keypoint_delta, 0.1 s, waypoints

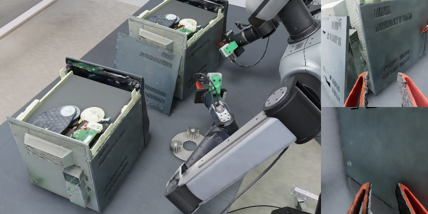R 257 891 1323, -58 70 42, -56 -71 41, 27. L 146 837 1023, -23 8 97, 96 14 22, 30. Camera 1015, 0 68 73, 100 0 0

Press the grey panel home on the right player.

R494496502500507502479465515 L501499501522503505478497495
